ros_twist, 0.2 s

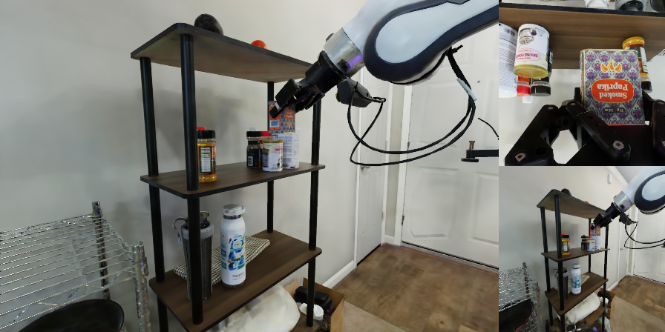R 545 75 178, 80 11 -59, -13 99 1, 64. Camera 128 545 145, 74 -65 -16, -66 -75 0

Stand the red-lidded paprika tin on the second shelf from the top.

twist: {linear: {x: 0.002, y: 0.002, z: 0.003}, angular: {x: -0.01, y: -0.02, z: -0.02}}
gripper: {position: 0.023}
